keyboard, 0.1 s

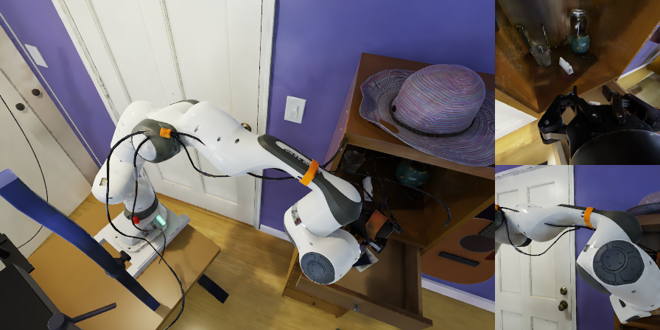R 359 701 368, 65 52 56, 66 -2 -75, 64. Camera 404, 0 76 65, 100 0 0

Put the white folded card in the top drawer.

> d7 f3 w15 i1 q3 l1
